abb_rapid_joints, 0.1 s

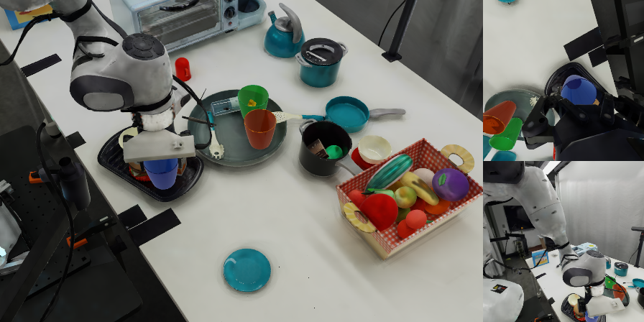R joints 46 7 -53 -158 25 161 -92, 373 -73 83, -1 4 -100, -88 48 2, 77. Camera 102 -756 982, 37 51 -78, 81 -58 0
MoveAbsJ [46.1,6.8,-53.3,-157.8,24.8,160.7,-92.2], vmax, fine, tool0;
g_MoveTo 77.5;

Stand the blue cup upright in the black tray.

MoveAbsJ [41.7,11.9,-47.2,-156.3,32.9,162.9,-98.2], vmax, fine, tool0;
g_MoveTo 57.1;
